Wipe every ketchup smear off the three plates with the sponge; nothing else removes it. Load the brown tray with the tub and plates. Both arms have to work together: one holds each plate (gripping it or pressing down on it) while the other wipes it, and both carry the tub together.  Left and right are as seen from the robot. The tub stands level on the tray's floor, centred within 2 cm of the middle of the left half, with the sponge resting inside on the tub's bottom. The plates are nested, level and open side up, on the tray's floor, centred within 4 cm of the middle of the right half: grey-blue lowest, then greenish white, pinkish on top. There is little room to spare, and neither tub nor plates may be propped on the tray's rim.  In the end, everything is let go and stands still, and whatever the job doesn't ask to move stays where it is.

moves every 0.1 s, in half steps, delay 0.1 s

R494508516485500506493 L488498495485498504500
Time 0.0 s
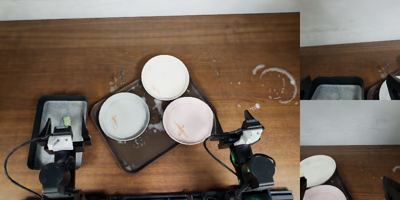C569 R557679311489507599599504511095 L436681308490509599599508510095

R487518530469500510493 L479498491469496510500
R483516539460502514489 L472482487462498514492
R484490543468504519492 L476458486467502517492
R485480547470506520489 L478470485466506513492
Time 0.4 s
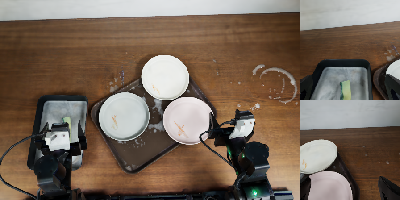C569 R555688315486529595599509511083 L431687305484531594598513512089

R486482549471506522493 L481484484465510507495
R484486550468506521490 L483496482464510503493
R479492549466506521492 L487502483465514501495
R476490552467504523489 L489506480468514496493
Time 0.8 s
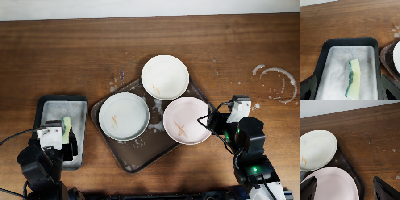C569 R553691321487550585598518505069 L426691300483557581598515510080

R474490552467504523492 L488510478469514491495
R472488553467502525489 L494514477473514484492
R473490554467502525493 L496514478476516479494
R471492555467502525490 L500522502485516483500
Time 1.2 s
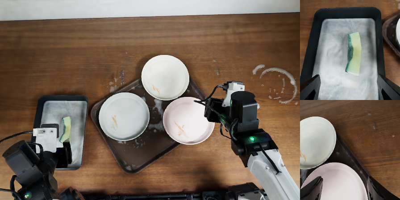C569 R550695328484570569597526497055 L424699293491577564600506506071

R473494556467504523492 L501530527496514491500
R476494558467504523489 L499514529503512497500
R476496558467504523493 L507512513501508496500
R476498558467504523490 L510502506501506498500
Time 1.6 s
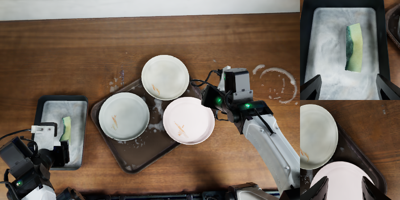C569 R546698334478584550594532488041 L422704294498581559600501503070

R475502554465504523492 L508498508504506499500
R473512554474504521493 L508498506504506499500
R475516554484504519500 L508498506504504499500
R477514541489504513500 L507498504
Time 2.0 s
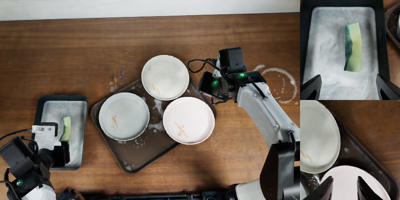C569 R543703341472591532591536479030 L423704294499581559600500502070

R482512534496502509500 L505498505
R483510529502502508500 L503498503
R484508527503502505500
R486508524503502505500
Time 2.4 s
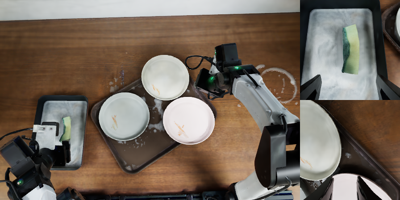C569 R541707344469591528590537476030 L423704295500580560600500500070

R485508522
R485508520
R484510519
R484512519
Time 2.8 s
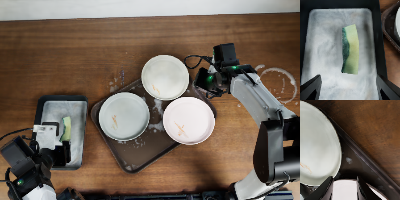C569 R540709346469591529589538475030 L424704295500580560600500500070

R485510514
R486504512
R488500511
R490498511
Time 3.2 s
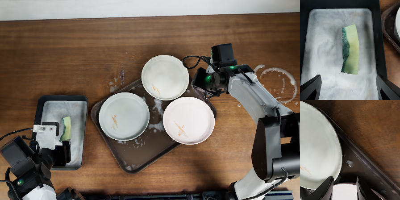C569 R540711347469591528589538475030 L424704295500580560600500500070

R490498511
R490498511
R492498508
R494496508
R496494507
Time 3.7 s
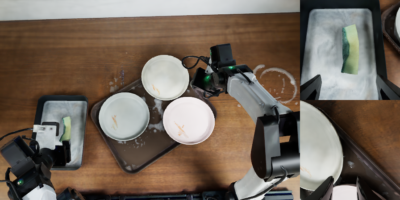C569 R539711347468591528589539475030 L424704295500580560600500500070

R498494507
R500494506
R499496504
hold
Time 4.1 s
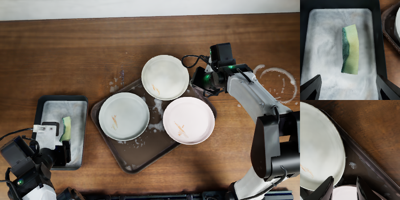C569 R538711348468590529588540475030 L424704295500580560600500500070

hold
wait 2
R494516510 L499524513
R486534518 L501548527
R482550519 L506564530495498497500
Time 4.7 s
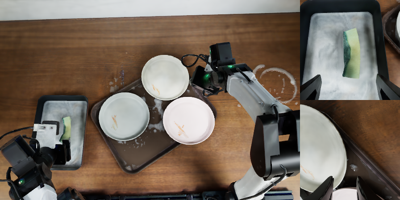C569 R538712350467590530588540476030 L423705297499578563600502499070

R483554513 L505568526490494494500
R488544509 L499554519491492496500
R492534508 L498546515491492496500
R495526505 L496536509491494498500
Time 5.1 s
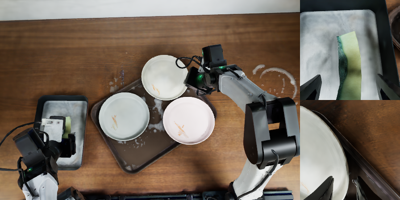C569 R534720353466589530588541477030 L424715303501579562600500498070

R497522505 L496526507494494500500
R500512502 L496518501496496499500
R502506501 L497512497
R504504501 L497508497496498499468
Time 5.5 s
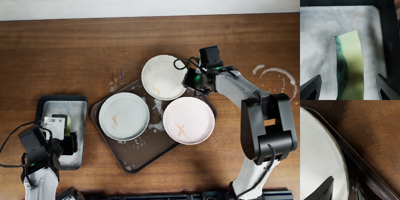C569 R533723353466590529588541476030 L424718305501580560600499499070

R506502500 L495506497498498500468
R506504500 L495504497498498500484
R506504500 L495504497
R506502500 L497504497
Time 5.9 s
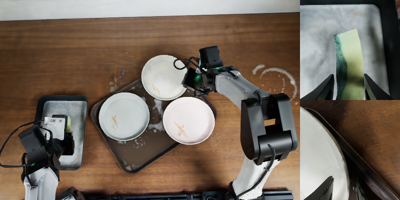C569 R533722353466590529588541476030 L424719305501580560600499499038

R504502499 L497504497
L498502499498498500462
L498502499498498500462
L500502498498498500482
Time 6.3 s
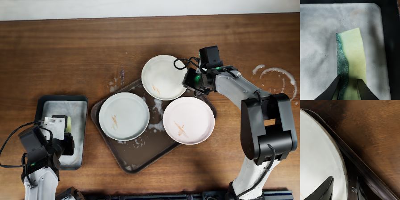C569 R533723353467590529588540476030 L424719304501580560600499500018

L498500499500498500483
L498500500500500500483
L500500500500500500483
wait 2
L500488500
L500476500
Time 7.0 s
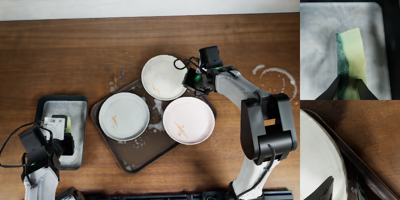C569 R533723353467590529588540476030 L424719304500581559600499500017

L499444502
L496416509
L501394527510502506490
L505382542517504508490
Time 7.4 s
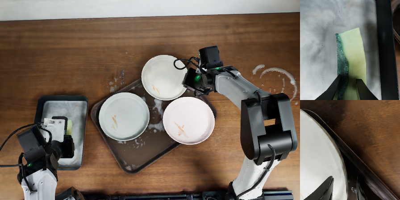C569 R533723353467590529588540476030 L426715301503584554600496500017

L513388544516506506490
L533416549516510504490
L552438557517512504490
L565456560515514502490
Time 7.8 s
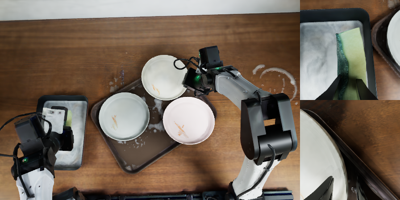C569 R533723353467590529588540476030 L430703306504582557600499494017

L539462546513506501490
L539462548513504501490
L549460555515508502490
L566458564515514502490
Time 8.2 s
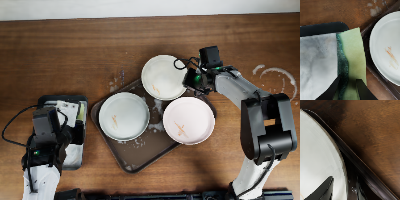C569 R533723353467590529588540476030 L439702312508580559599500486017

L543462549513506501490
L543462549515506500490
L554460556515508502490
L568458565517514502490
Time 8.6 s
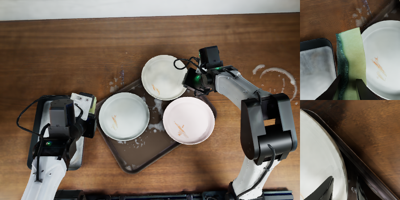C569 R533723353467590529588540476030 L448701318512579560598501479017

L546460550515508500490
L546462550515508500490
L558460555515510500490
L575458566515514500490
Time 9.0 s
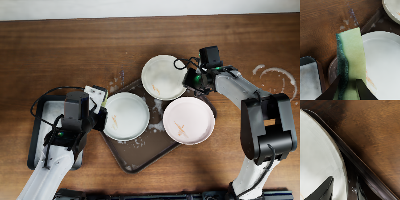C569 R533723353467590529588540476030 L457701324516577562596503472017

L552460551514510498490
L553460553514510498490
L562460556514512498490
L580458564516516498490
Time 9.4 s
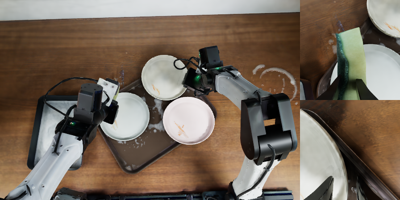C569 R533723353467590529588540476030 L466700330520576562593504464017

L558462549514512498490
L558462549514512498490
L564462556514514498490
L580458564516518498490
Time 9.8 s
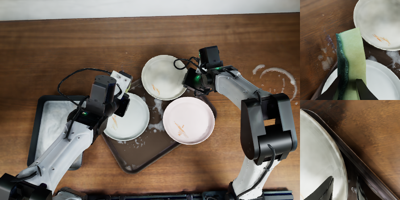C569 R533723353467590529588540476030 L476699336525574563591505458017

L560462549514514498490
L562462548515514500490
L572462554516516500490
L586460563516520500490
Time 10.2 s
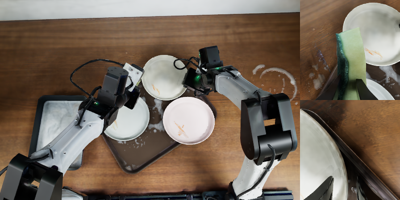C569 R533723353467590529588540476030 L485698343529572563588507452017

L563464546515516500490
L559476545515516500490
L561486544514516498490
L568492547514518498490
